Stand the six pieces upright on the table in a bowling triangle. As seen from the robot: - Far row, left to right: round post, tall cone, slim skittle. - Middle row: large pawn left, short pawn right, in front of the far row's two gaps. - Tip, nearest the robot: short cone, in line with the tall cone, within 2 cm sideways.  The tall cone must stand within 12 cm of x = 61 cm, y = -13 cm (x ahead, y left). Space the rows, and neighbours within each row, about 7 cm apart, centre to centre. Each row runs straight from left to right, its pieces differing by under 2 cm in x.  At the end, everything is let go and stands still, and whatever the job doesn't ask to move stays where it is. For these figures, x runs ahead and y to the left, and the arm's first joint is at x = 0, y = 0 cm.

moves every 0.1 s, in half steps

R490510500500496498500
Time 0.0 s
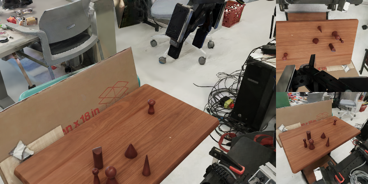C536 R523576388478598499437485424088e628504310

R481520498500494498500
R452548497501484494494
R423572496502476489494
R388604494503464485489
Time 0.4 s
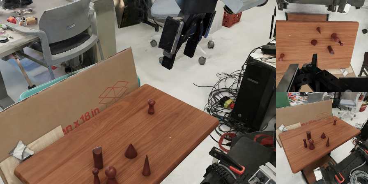C536 R519582387482598498441487420081e623501314

R363628495504458481494
R348640501505452478488
R343646506507450478493
R352648508508454480490
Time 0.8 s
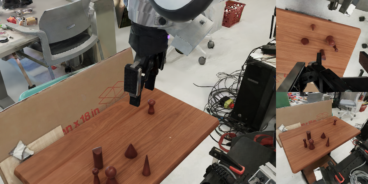C536 R500602384492600497459494409068e603497328

R363648510508458482500
R392646511505466488495
R417644513504474493500
R446642515503484497500
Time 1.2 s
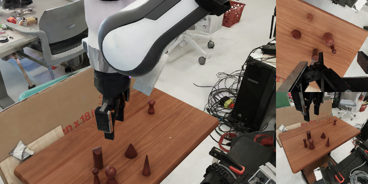C536 R486625384500600499472499404063e581501341

R466638514504490499500
R478624511502492500500
R483610508
R486580510
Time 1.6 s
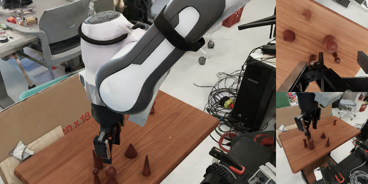C536 R485644384501600498476498403063e570506349

R488556511
R486528511
R486508511505500503500
R488498511507500503500
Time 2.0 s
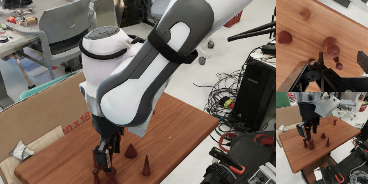C536 R484650384501600497476498403063e566509351

R490494511507500503500
R490494511
R492496508
R493496506
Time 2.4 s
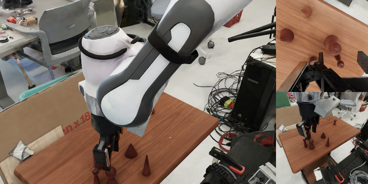C536 R483650385500600499477499403063e566509351

R497498503
hold
hold
hold
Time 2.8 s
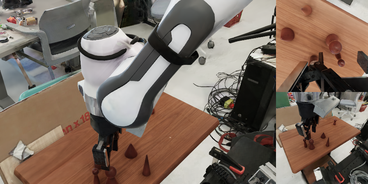C536 R483650385500600500476500403063e566509351

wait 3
R499518502
R495538503
R493568504
R493594504
R493592504
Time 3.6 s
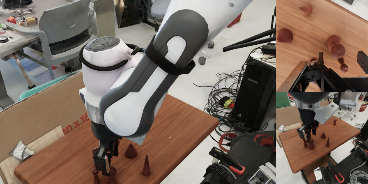C536 R483657386500600501476501403063e562512353

R492580502
R490554502
R490532502
R491516504498500500460
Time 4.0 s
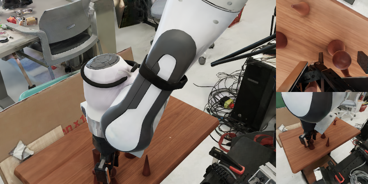C536 R483665386500600500476500403062e557516356

R493508504500500500460
R495504503500500500460
R497504503500500500460
R502486500500500500460
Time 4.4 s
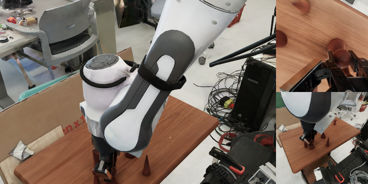C536 R482666386500600500476500403031e557516356

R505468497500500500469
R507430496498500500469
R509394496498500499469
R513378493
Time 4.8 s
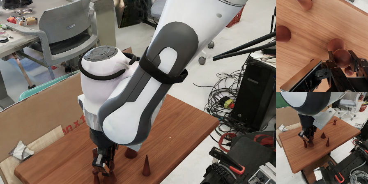C536 R481659387499600502476501403031e560514355

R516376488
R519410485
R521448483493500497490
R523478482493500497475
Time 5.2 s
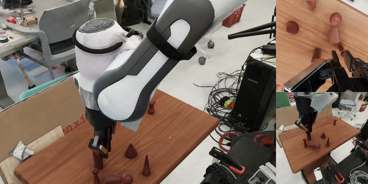C536 R480646388499600503476503403015e566508350

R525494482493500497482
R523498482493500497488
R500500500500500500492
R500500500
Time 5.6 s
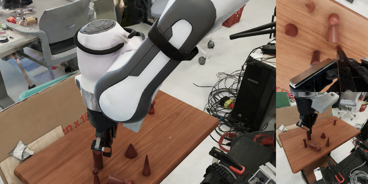C536 R481646387499600502475502403000e567508350

hold
hold
R512498507500508500514
R524496513500516500506
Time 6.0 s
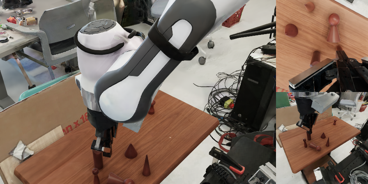C536 R482647387500600502474502403007e567508350

R561496525498536500521
R595496535498554500513
R619498542498568500533
R627500544499574502524
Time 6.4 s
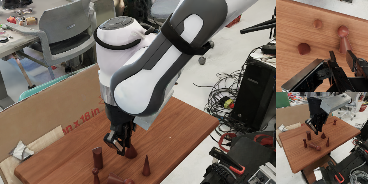C536 R494648393502600501452502413031e571506350

R604514533499562504521
R579526520499548506512
R545524506499530506505
R518516500501518504500
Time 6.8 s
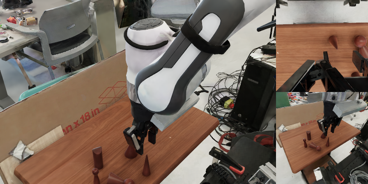C536 R506651397502600500434501425047e575504350

R504504499501510504500
R496498501501506504500
R494498501501504504500
R494498501501504504500
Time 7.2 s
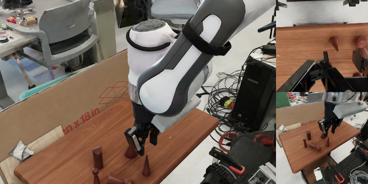C536 R507651397501600500432500427047e575504350

hold
hold
hold
hold
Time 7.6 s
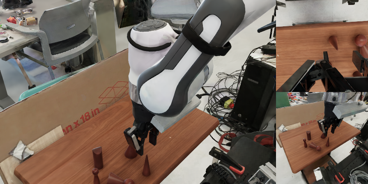C536 R506651397500600500431500428047e575504350

hold
hold
R498520499
R496542499
R496574501
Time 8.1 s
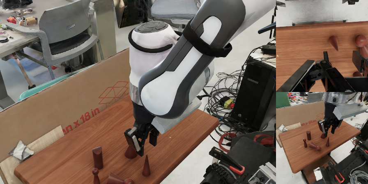C536 R506652397499600500431500428047e574505351

R495602503
R495604503
R493594504
R489568507
